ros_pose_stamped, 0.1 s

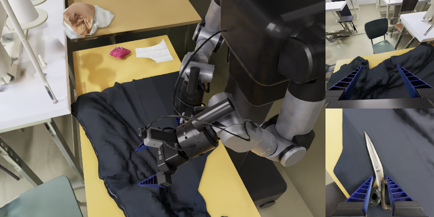R 208 -7 25, 18 29 -94, 85 -53 0, 42. L 441 229 268, 82 -11 -56, -14 -99 -1, 103. Camera 463 556 904, -17 -62 -77, -96 27 0
right_pose: {position: {x: 0.2075, y: -0.0072, z: 0.0253}, orientation: {x: -0.860, y: -0.479, z: -0.152, w: 0.084}}
right_gripper: {position: 0.0416}
left_pose: {position: {x: 0.4412, y: 0.2291, z: 0.2676}, orientation: {x: 0.882, y: -0.066, z: 0.466, w: 0.027}}
left_gripper: {position: 0.1034}

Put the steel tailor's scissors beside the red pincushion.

right_pose: {position: {x: 0.2057, y: -0.0075, z: 0.0211}, orientation: {x: -0.860, y: -0.481, z: -0.151, w: 0.083}}
right_gripper: {position: 0.0418}
